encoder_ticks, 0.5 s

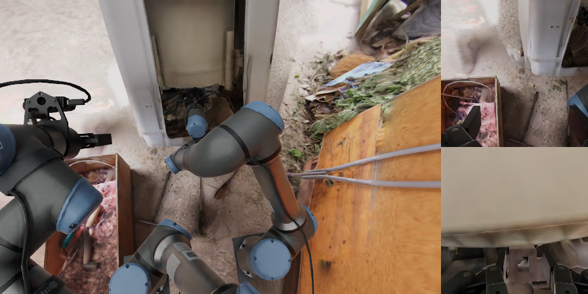R joints -57 -135 -109 33 60 20, 749 -47 344, 89 -3 -45, -6 -100 -6, 39. L joints -46 -54 -111 -85 70 41, 374 258 672, 47 -4 -88, -4 -100 2, 88. Camera 74 -4 1242, 38 -13 -92, -16 -98 8
1400,516,804,2422,2726,2276,39,1525,1438,781,1079,2840,2520,88

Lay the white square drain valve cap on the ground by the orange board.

1394,504,823,2417,2731,2272,39,1525,1438,781,1079,2840,2520,88
